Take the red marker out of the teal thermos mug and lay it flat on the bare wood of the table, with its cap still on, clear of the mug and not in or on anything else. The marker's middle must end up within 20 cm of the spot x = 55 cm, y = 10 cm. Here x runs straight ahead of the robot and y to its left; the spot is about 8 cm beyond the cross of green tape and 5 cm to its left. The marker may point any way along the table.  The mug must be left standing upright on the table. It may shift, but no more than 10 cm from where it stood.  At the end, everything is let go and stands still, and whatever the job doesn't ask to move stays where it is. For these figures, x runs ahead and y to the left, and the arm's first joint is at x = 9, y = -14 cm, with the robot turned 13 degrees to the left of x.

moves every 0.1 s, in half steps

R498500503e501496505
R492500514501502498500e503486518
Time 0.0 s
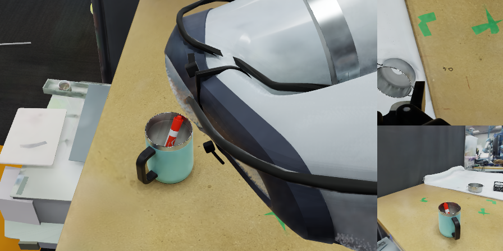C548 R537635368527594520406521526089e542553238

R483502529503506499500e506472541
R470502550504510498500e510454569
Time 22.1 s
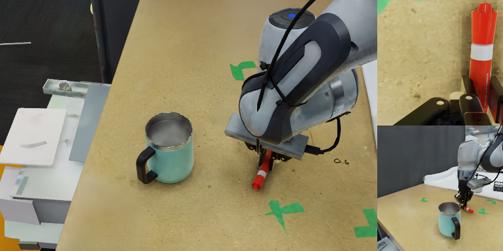C548 R535718417499600500409499542016e563566347

hold
R500498500500500500530
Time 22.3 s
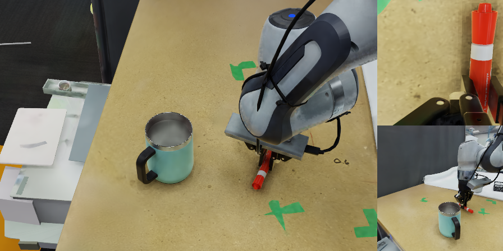C548 R535718417499600500409499542016e563566347

R500498500500500500530
R500494500500500500530
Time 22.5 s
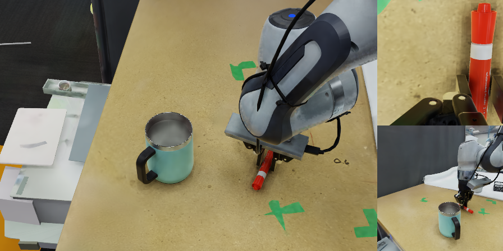C548 R535718417499600500409499542029e563566347

R500492500500500500521
R500468500500500500512
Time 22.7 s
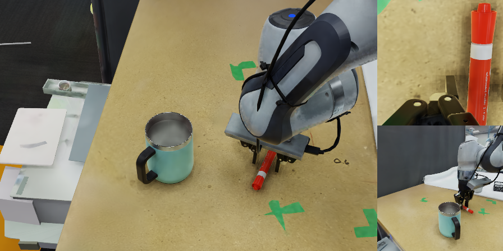C548 R535718417499600500409499542044e563566347

R500444500
R500404500
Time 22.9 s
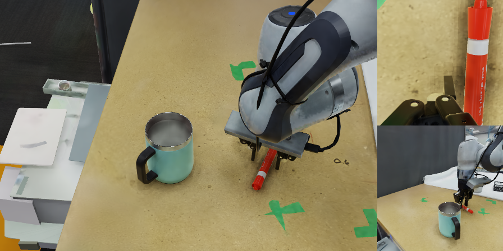C548 R535716418499600502409498542046e563565346

R502372492
R508354484
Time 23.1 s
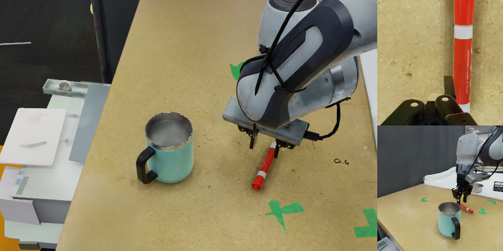C548 R534711420498600503410497543046e564562344

R511348474493498496500
R511388469493496496500
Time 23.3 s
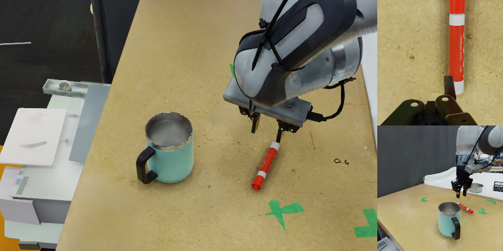C548 R534701421499600503410497544046e563557338

R511430467492496498500
R509468466493496500500
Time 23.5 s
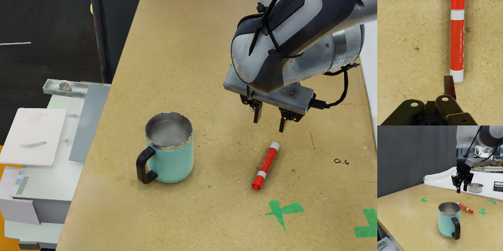C548 R535693420501600504410499543046e562553333

R507488469492496502500
R506494474492496502500
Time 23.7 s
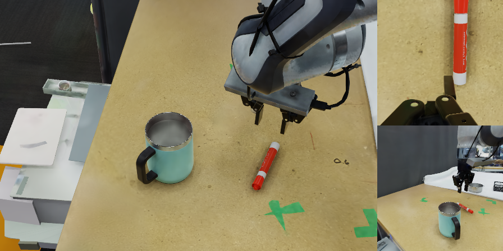C548 R535693419501600503410499543046e562552333

R503492479492496502500
R502490485495496501500
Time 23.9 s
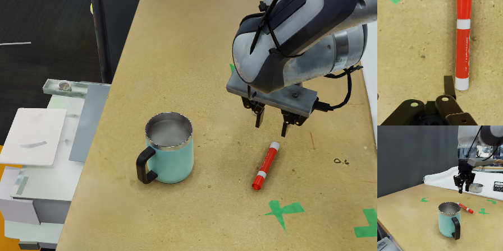C548 R535693418500600501410499543046e562552332

R501488491
R501490494
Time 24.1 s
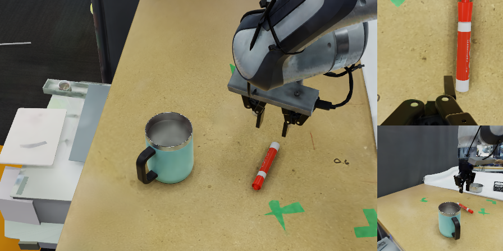C548 R535693417499600500409499542046e562552332

R502494497
hold
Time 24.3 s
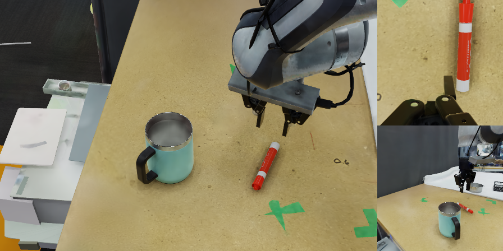C548 R535692417500600500409500542046e562551331

hold
hold
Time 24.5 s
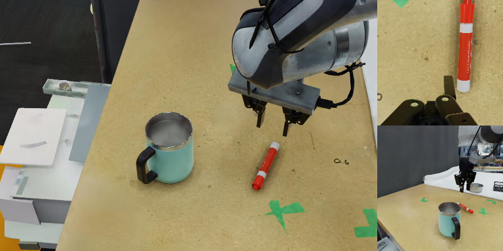C548 R535692416500600500409500542046e562551331

hold
hold
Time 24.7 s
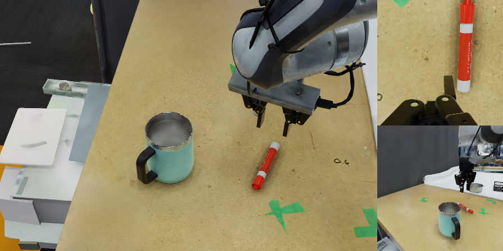C548 R535692416500600500409500542046e562551331

hold
hold
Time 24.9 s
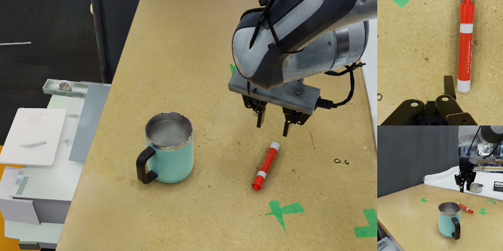C548 R535692416500600500409500542046e562551331

hold
hold
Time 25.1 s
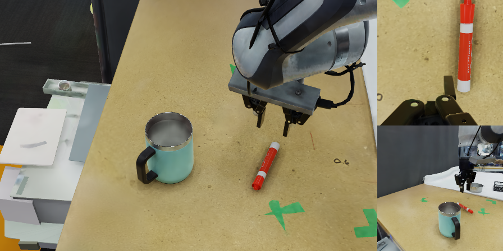C548 R535692416500600500409500542046e562551331

hold
hold
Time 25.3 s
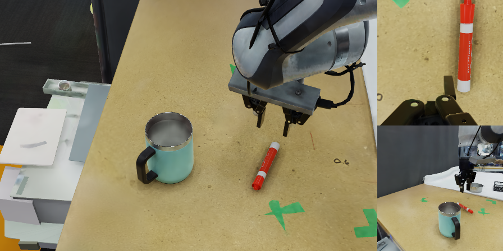C548 R535692416500600500409500542046e562551331

hold
hold
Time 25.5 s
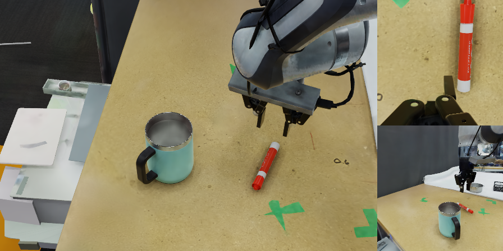C548 R535692416500600500409500542046e562551331

done
